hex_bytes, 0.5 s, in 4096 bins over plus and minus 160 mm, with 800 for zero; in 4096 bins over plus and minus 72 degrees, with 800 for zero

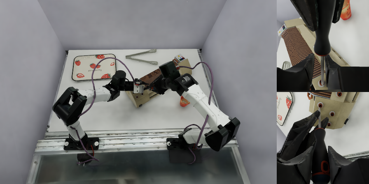R 98 717 450, -28 80 53, 63 57 -53, 26. L 76 779 491, 98 15 9, 0 52 -86, 16. Camera 958, 2 86 50, 100 -3 0

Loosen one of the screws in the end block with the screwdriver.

8037FC800800800800FFF8027FB7FC7F98007F7E05
